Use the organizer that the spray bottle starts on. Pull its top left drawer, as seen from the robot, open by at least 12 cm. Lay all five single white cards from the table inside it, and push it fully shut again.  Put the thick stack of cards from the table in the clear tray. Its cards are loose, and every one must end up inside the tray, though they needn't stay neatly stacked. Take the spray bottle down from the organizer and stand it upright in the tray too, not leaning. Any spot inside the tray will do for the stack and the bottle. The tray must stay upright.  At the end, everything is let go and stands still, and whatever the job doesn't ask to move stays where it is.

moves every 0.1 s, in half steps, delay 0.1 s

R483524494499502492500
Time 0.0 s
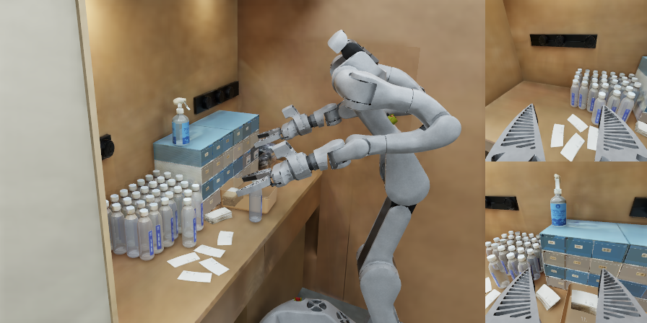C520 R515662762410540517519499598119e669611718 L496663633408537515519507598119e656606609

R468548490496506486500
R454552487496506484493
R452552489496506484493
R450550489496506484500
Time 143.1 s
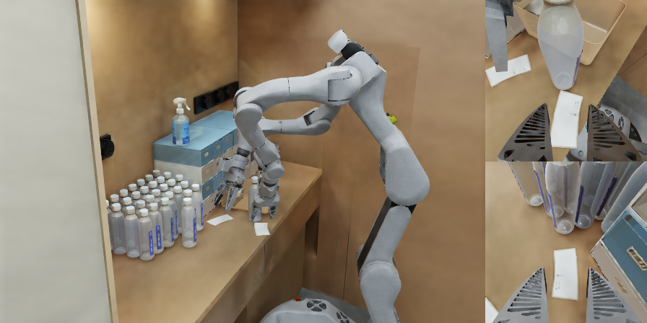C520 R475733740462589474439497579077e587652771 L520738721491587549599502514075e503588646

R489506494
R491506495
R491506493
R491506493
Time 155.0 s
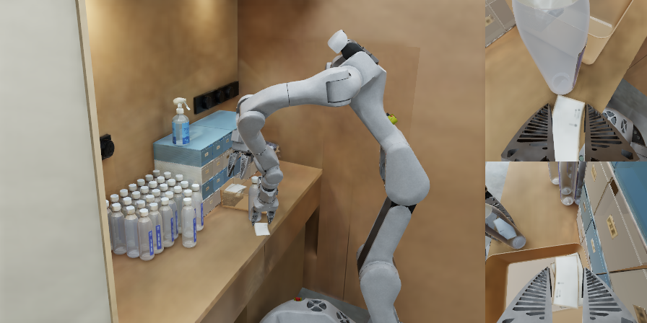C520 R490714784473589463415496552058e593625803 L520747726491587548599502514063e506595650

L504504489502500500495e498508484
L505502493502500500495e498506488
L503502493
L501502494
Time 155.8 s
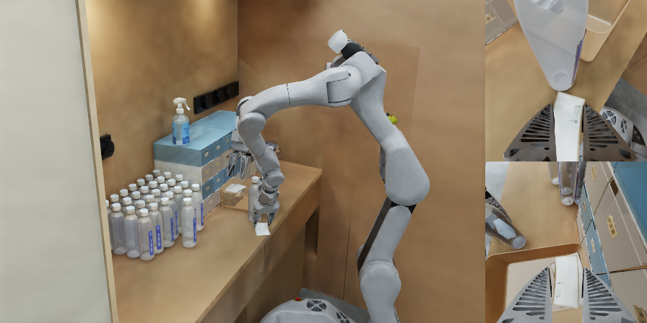C520 R490714784473589463415496552058e593625803 L520747725491587549599502514054e506596649

L501502492500500500495
L499502494500500500495
L499492494498500500495
L499484496498500500505
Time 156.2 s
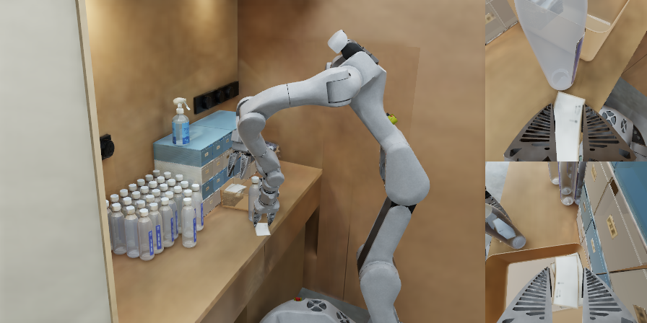C520 R490714784473589463415496552058e593625803 L521747724492587549599502514053e505595648

L496462499
L494446501
L492462501e491474481
L492486499e496492486
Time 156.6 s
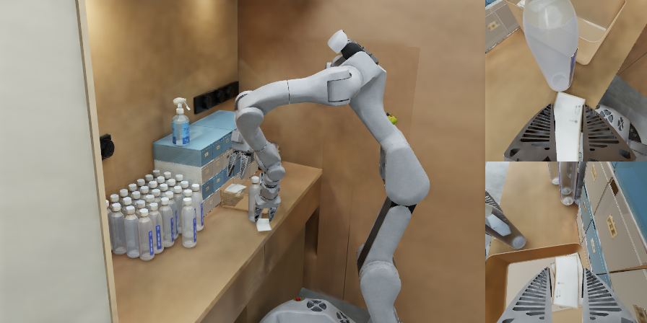C520 R490714784473589463415496552058e593625803 L521739724492587549599502514053e504591647

L495500495
hold
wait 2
R500474488497506505507
R503448477493510509507
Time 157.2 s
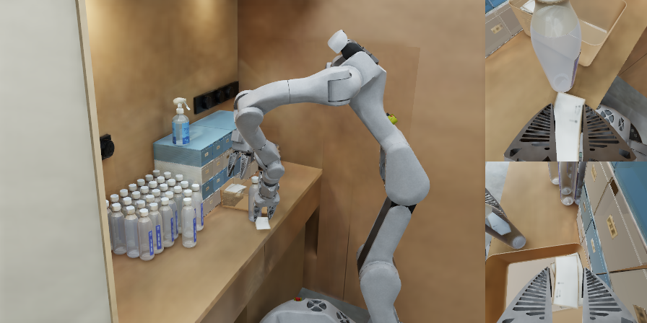C520 R490712784472588463415496553060e594624804 L520739724491587548599502514053e504590646

R514446470493510509516
R521452467493510507513
R523454466491510505508e554502494
R525480476494506501500e536520485
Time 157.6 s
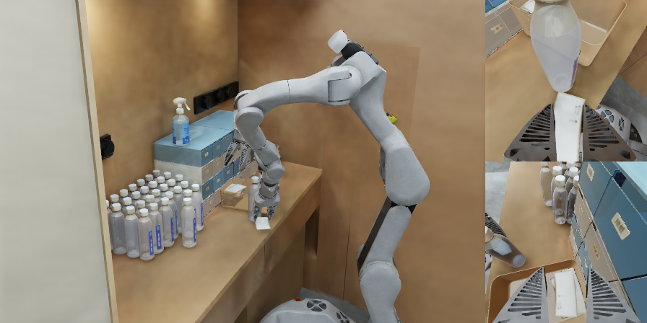C520 R488697779461583461421491560076e603618806 L520739724491587548599502514053e504590646

R524480468492506501513
R509454466491510507513
R510444460489512510507
R516474469493508505500
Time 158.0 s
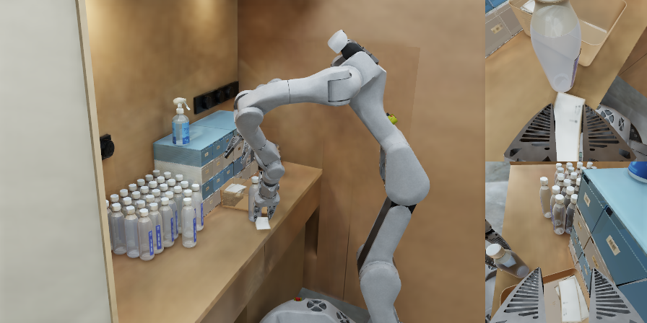C520 R489688775454579459425491566088e610621804 L520739724491587548599502514053e504590645

R506470473493508505514 L495488491
R494448475489512510514 L487478480
R489436469488514512508 L480472475
R497464478493510507500 L486480486
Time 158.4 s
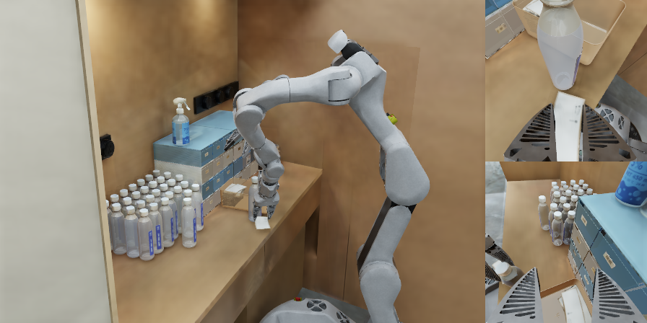C520 R489678770447574458431490571101e615624801 L519737721491587548599502514053e503587643

R481446481490514512515 L467460481504500499500
R462416477484520516515 L445438472506502501500
R453416481484520518508 L426440489508500503500
R446428492486518518500 L427452513510500503500e496468458
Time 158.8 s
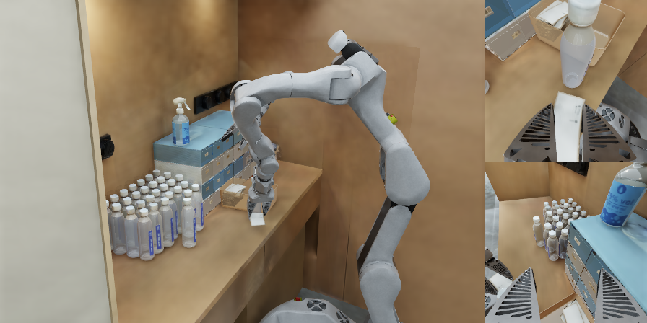C520 R485666766437566459439491579115e617628798 L513729716492586551599502513053e501580637

R445432498488516518500 L430462520510500503500e499482464
R463454497492510511500 L453480507
R460460500491510509500e473526482 L455480513507500503500
R446456504490514512500 L447472524508502503500
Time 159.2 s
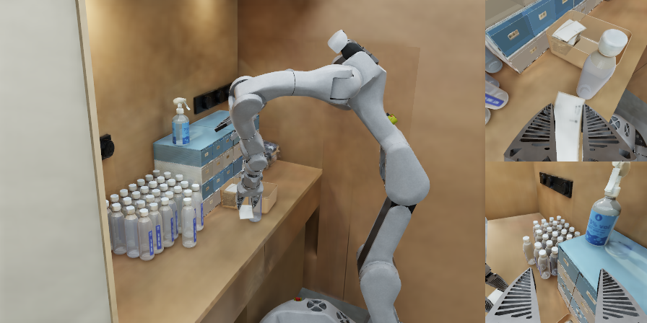C520 R477656766428557461448492585116e614633794 L502723719491583556599502513053e501576631

R434444506490516516500 L434464530510502503500
R456460500494508511500 L454476519507502503500
R454464505494508511500 L464480528507500503500e501502492
R441462511490512512500 L464476546508500501500e500508498
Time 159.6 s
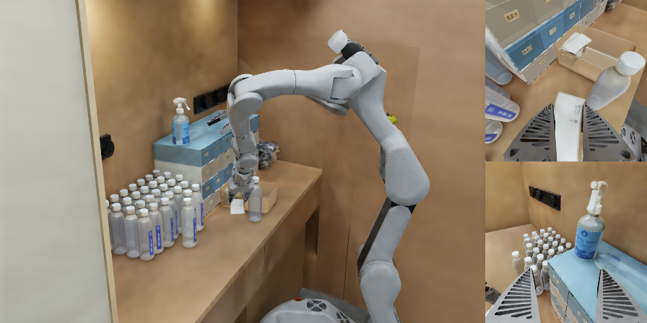C520 R468649767421550465456493589116e608638791 L493718724490579560599503512053e501574630

R429454512488514514500 L461480550510500501500
R451466509494508511500 L476490530
R453466509494508511500 L492494540
R439460513492512513500 L496492559502502500500
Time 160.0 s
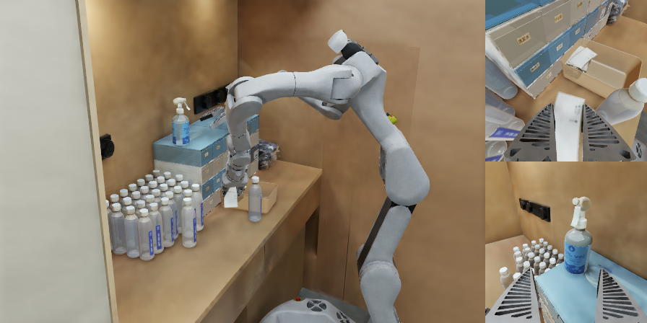C520 R458644769416543468462496593116e601641788 L487714732489576565599503512053e501576631

R429452514490514514500 L500494571
R451462507494508511500 L502500544
R478478501497504507500 L509502547502502500500e503520520
R492488499 L511502561e504528526
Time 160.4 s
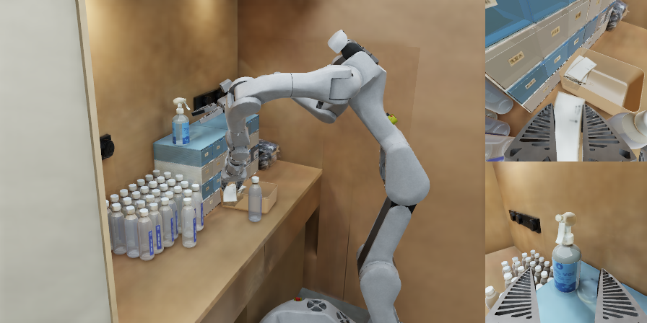C520 R449638772411537472469498595116e595644785 L486712744490575566599504511053e501577638

R495490497 L514504569502500500500
R495492497 L514506569
R496494499 L512504571502500500500
R496494499 L513502573
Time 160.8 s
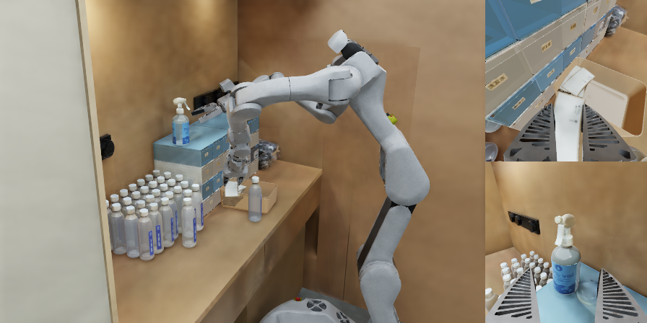C520 R448638772411536472470498595116e595644785 L488712758489573567599504511053e502582645

R498496498 L513502573502502500500
L513502575504502499500e516530542
L517502572e518534540
L518506570
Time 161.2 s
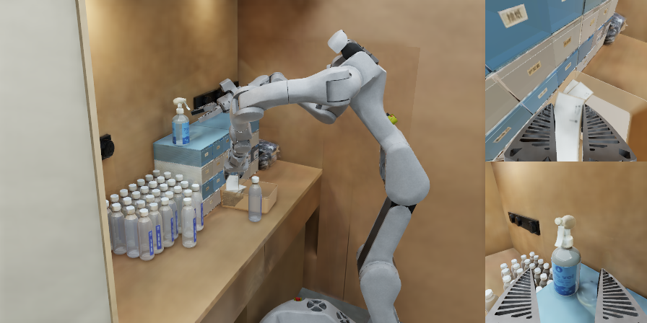C520 R448637772411536472470499595116e594644785 L489711772489571569599504511053e506586654

L519504572502502498500
L519502576
L516522568502500500500
L515538562e546556554
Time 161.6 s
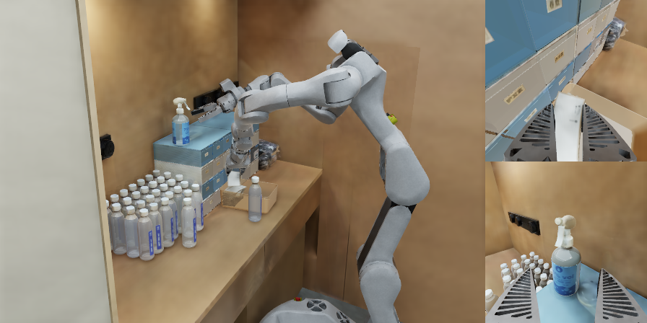C520 R448637772411535472470499595116e594644785 L490712786489571570599504511052e511591664

L514544538e537554533
L514548510
L510530499499500496514
L506510501502502498508
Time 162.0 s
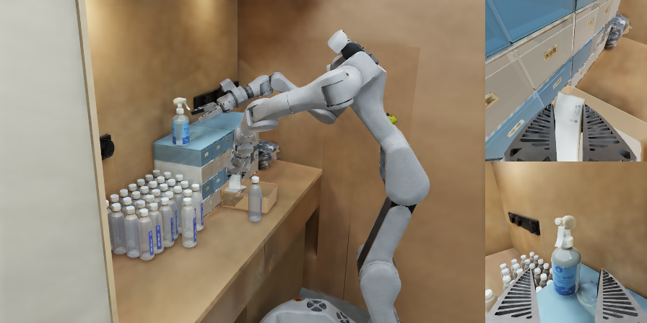C520 R448637772411535472470498595116e594644785 L491719792489570570599504511054e517599670

L503500504
hold
hold
hold
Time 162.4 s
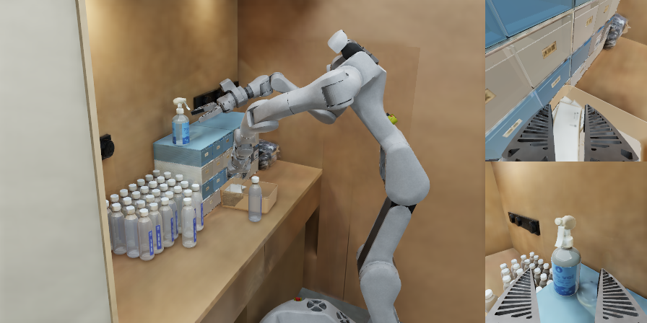C520 R448637772411535472470498595116e594644785 L491719792490570571599504510061e516600670

L504476483
L503452465
L494442456
L486458443
L484472432496498501500
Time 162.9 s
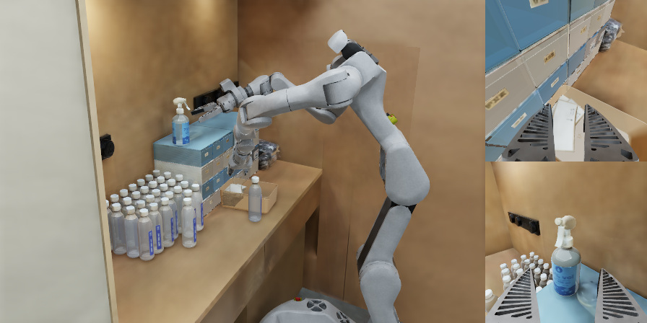C520 R448637772411535472470498595116e594644785 L494712787491570571600503509061e510594662

L482482430
L483484428496498501500e473486429
L483488424496498501500e477490425
L485494425
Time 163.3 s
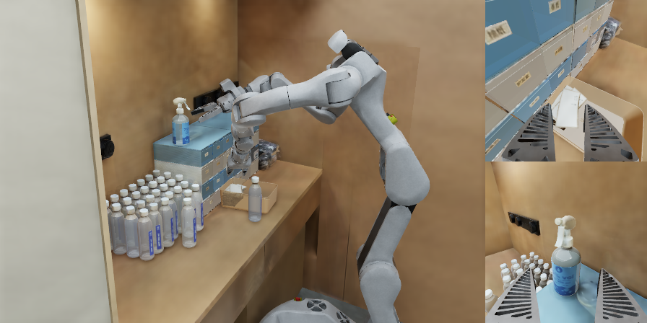C520 R448637772411535472470498595116e594644785 L492708774491571570599503510061e505589650

L485492425496498499500
L483488424496498501500
L483488428496498501500
L483488428496498501500
